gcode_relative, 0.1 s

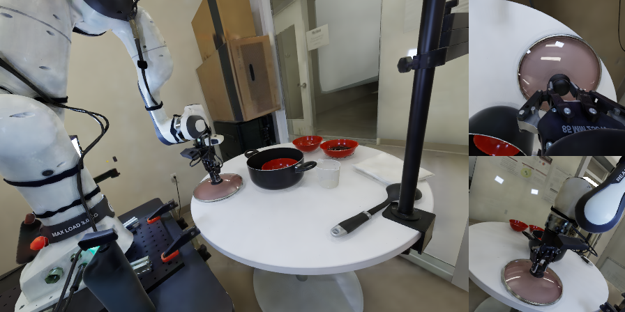R 433 168 54, -1 -1 -100, 0 100 -1, 45. Camera 128 -522 399, 51 80 -33, 77 -59 -23

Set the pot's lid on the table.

G91 G1 X0.0 Y-0.5 Z-0.1 A0.0 B0.0 C0.0 S4.7
